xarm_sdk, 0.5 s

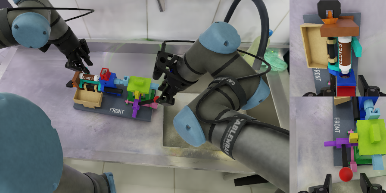R 390 5 452, 4 41 -91, 99 -11 0, 48. L 502 299 446, -3 -24 -97, 99 -10 -1, 35. Camera 73 10 1020, 47 8 -88, 9 -100 -4
right.set_servo_cartesian([390.0, 5.2, 451.6, -179.8, -24.6, 83.7])
right.set_gripper_position(464)
left.set_servo_cartesian([501.7, 298.8, 445.7, -179.6, 14.2, 84.1])
left.set_gripper_position(338)

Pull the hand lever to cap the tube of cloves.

right.set_servo_cartesian([390.0, 5.3, 451.7, -179.8, -24.6, 83.8])
right.set_gripper_position(466)
left.set_servo_cartesian([502.7, 298.9, 478.1, -179.9, 14.1, 83.9])
left.set_gripper_position(337)
